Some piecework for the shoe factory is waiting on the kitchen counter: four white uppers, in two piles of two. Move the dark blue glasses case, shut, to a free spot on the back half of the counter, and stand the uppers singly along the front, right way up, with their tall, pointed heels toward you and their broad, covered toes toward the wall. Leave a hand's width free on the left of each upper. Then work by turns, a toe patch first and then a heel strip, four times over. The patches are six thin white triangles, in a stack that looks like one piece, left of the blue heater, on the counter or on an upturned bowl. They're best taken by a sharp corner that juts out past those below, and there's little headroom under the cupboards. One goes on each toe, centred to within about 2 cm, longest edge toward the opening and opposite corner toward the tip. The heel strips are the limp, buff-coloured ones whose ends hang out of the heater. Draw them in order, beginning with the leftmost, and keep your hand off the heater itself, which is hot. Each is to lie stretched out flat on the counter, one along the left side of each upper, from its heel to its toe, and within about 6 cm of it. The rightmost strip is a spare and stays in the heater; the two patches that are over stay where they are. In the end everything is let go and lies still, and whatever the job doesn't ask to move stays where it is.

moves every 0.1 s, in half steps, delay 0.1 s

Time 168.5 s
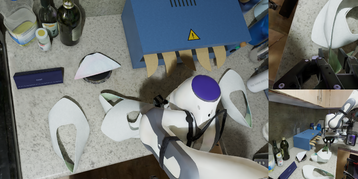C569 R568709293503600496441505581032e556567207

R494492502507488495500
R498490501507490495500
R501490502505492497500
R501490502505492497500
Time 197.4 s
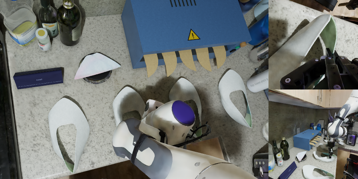C569 R544727276482598488417478449007e553570215

R500500497500500500525
R500500497500500500515
R500500497500500500506
hold
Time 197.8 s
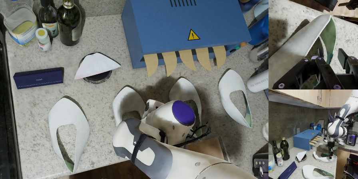C569 R544727276482598488417478449032e553570214

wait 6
R505472504
R510444507
R507422517499504498500
R502406523496510498500
R482424540495524496532
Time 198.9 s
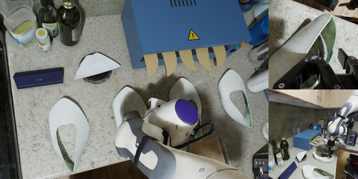C569 R545721278482598489417479449032e553569211

R464448553491536494532
R447476560490544493528
R435494567488546494519
R430506570487548495509
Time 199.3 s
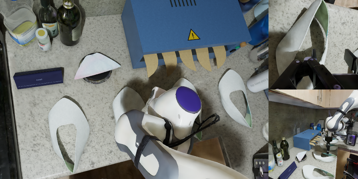C569 R541714286484598492408482465064e552568208

R429514573485548493500
R432516576485548493500
R432518576485548493500
R432516576485550493500
